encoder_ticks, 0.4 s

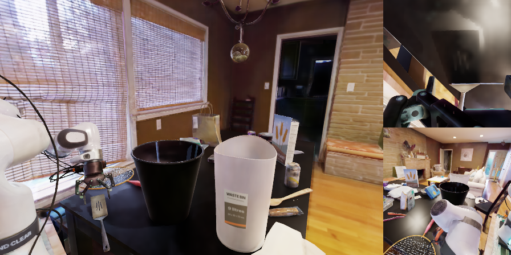R joints -52 -64 110 -142 55 115 113, 265 194 36, -12 -46 -88, 97 -26 0, 88. Camera 18 -608 517, 69 69 -21, 71 -71 0
1455,1324,3297,428,2677,3360,3333,88

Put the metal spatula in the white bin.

1457,1321,3296,425,2682,3362,3323,89
